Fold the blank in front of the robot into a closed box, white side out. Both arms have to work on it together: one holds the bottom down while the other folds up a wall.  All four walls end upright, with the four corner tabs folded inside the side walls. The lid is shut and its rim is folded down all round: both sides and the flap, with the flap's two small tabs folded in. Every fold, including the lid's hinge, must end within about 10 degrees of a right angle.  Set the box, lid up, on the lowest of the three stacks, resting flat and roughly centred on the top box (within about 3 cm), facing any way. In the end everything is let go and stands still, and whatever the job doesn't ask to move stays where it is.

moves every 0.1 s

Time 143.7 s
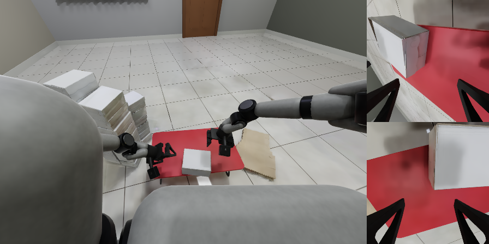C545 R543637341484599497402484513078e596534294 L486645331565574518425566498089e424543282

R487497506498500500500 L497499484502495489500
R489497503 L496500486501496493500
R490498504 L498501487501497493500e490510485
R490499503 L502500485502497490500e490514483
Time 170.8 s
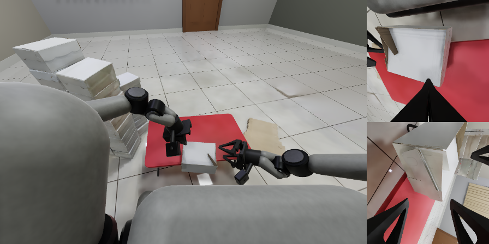C545 R539620324423543547459410514065e617538262 L502611326538592498408538507000e417544277

R494506494500504508500 L501503509499499492500
R496510490499503507500 L503502508500500492500
R496505496500503507500 L502504508500500493500
R496505495499502507500 L504503507499500493500
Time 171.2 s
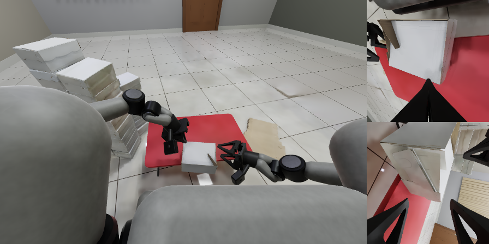C545 R537621324421535551467406513065e619547257 L502612329547588498412547506000e417547277

R495506494499502506500 L503502506499500494500
R496505495499502506500 L503502506500500494500
R496503495499502505500 L503501505500500496500
R498502495499501503500 L502502505500499496500
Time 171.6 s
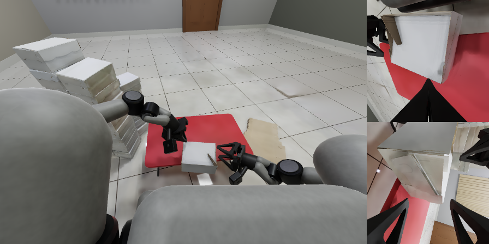C545 R536622323421530553473405514065e620553254 L503612331553585497415553506000e417549278

R498501495 L503501505500500495500
L503502505500500495500
L503502505499500495500
L503501505500500494500
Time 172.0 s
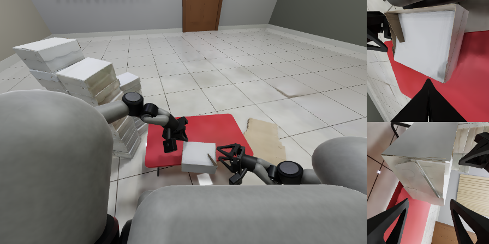C545 R536622323421530553473405514065e620553254 L504612332558581497419558505000e417552278

L502502507500499495500
L502503505499500495500
L503502506500500495500
L503501505500500496500
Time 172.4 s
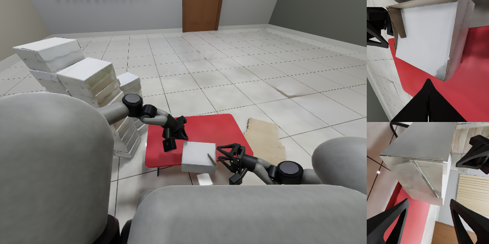C545 R536622323421530553474405514065e620553254 L505613334563578497422563505000e418554278

L502500503
L501500502
L501499502
L501499502
L501499502
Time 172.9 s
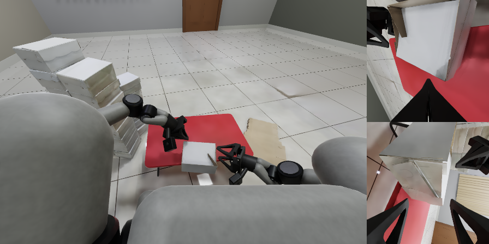C545 R536622323421530553474405514065e620553254 L505613334563577496423564505000e418555279

hold
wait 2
R498501499 L500503500
R497502498499501500500 L500505500
R496502498 L500506500500501499500
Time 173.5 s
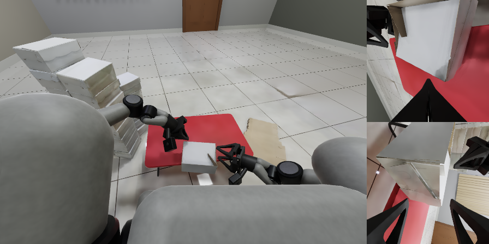C545 R535621323421529554475404514065e620553254 L505614334564577496424564505000e419556279

R496503498498501500500 L500506500
R496504497 L501505500
R495504497 L501505499
R495504498 L500505500
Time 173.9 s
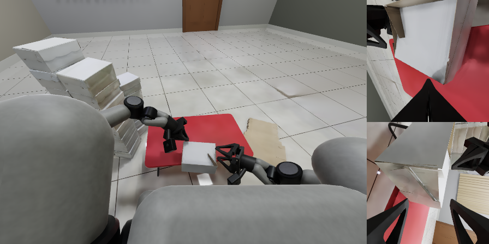C545 R534622322421530554475405516065e620554253 L505615334565576496424565505000e419557279

R496504499 L500505500
R497503499 L500504501
R498503499 L500504501
R497503499 L499503500
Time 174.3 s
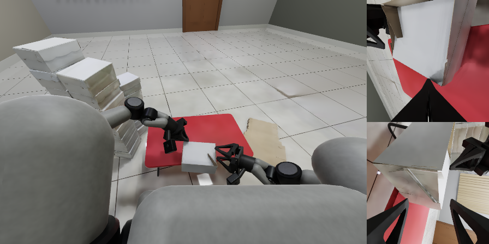C545 R534622322421530554475405516065e620554253 L505617334565576496424565505000e419558279

R496503499 L499502500
R496502499
R496501500
R497502500
